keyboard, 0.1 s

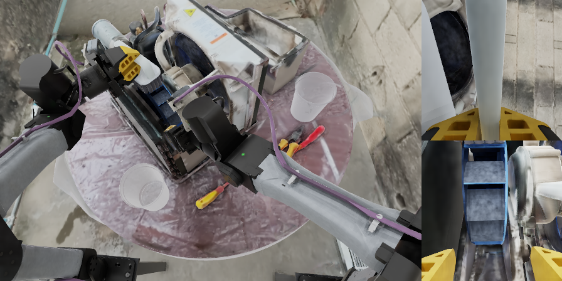R -88 518 303, -53 53 66, 78 -1 63, 59. L -188 416 410, 81 -4 59, -11 -99 8, 8. Camera 736, -4 90 43, 100 5 0

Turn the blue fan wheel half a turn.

R> d15 f7 s20 i2 j1 L> r10 w1 x8
